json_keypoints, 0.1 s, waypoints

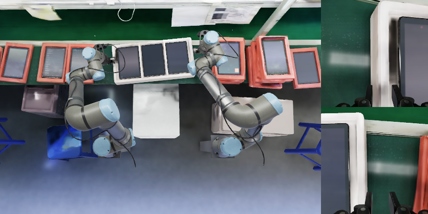R 629 -238 177, 16 2 -99, 9 -100 -1, 26. L 594 387 91, 19 -23 -95, 10 -96 26, 30. Camera 10 14 1652, 16 1 -99, 0 -100 -2
{"right": {"points": [610.7, -240.8, 295.3, 627.4, -215.2, 177.0, 631.3, -261.0, 176.5]}, "left": {"points": [571.4, 414.7, 205.3, 597.0, 362.8, 97.3, 591.9, 410.7, 84.6]}}

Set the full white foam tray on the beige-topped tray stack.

{"right": {"points": [632.1, -202.9, 227.0, 646.5, -177.2, 108.4, 650.6, -223.1, 108.0]}, "left": {"points": [571.3, 414.8, 205.1, 596.8, 363.1, 97.0, 591.9, 410.4, 84.4]}}
